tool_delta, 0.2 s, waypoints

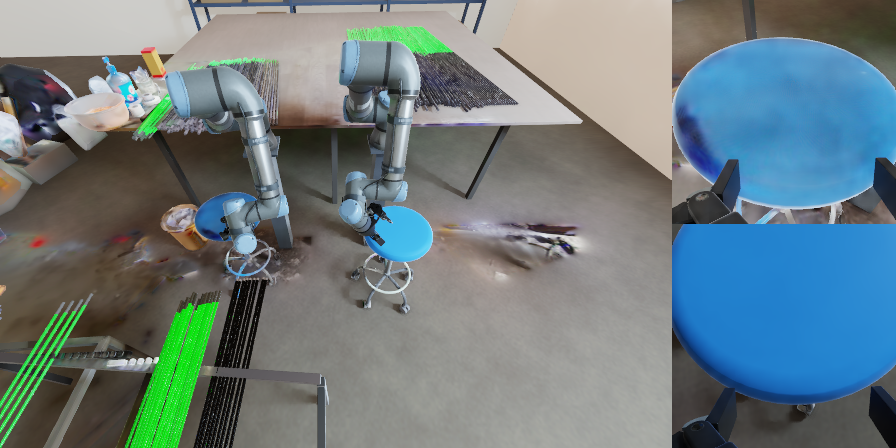R 166 929 718, 40 86 32, 59 2 -81, 88. L -458 928 777, -44 53 73, 84 -3 54, 87. Camera 759, 0 76 65, 100 0 0

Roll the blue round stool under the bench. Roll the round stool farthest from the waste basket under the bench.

R450495506496501502500 L463504497504503500500
